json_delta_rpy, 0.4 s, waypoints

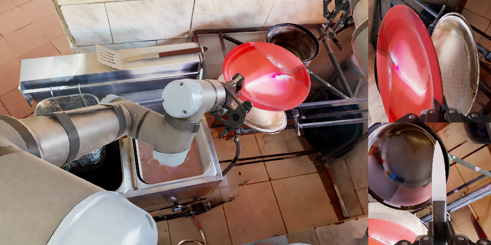R 615 -646 1095, -15 10 -98, -54 -84 0, 19. L 470 -313 1013, 39 -67 -63, -33 54 -77, 5. Camera 74 -27 1630, 46 -16 -87, -20 -98 7

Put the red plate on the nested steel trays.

{"right": {"position": {"x": 63.6, "y": 44.3, "z": -33.0}, "rotation": {"roll": 2.3, "pitch": 4.1, "yaw": 0.1}, "grip": 0.00}, "left": {"position": {"x": -13.4, "y": 16.4, "z": -91.1}, "rotation": {"roll": -0.4, "pitch": 0.0, "yaw": 0.3}, "grip": 0.00}}
